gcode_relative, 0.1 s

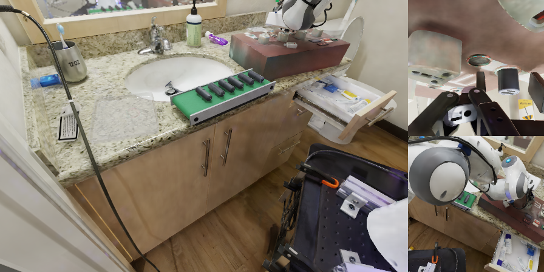R 677 406 109, 70 -2 -71, 3 100 0, 46. Camera -309 314 354, 65 30 -70, 45 -89 4

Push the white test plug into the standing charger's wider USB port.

G91 G1 X0.0 Y0.0 Z0.0 A0.0 B0.0 C0.0 S46.5
